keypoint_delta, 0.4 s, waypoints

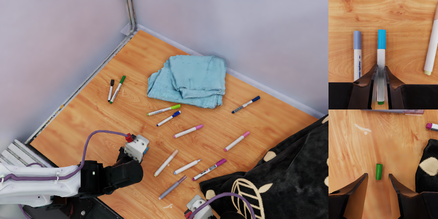R 91 728 -31, -48 72 50, 74 2 68, 33. L -100 751 157, 38 69 61, 84 1 -54, 12. Camera 772, -1 90 43, 100 1 0

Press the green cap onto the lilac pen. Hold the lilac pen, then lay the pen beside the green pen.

R500500500504500503497500497 L501499500508501493488501506
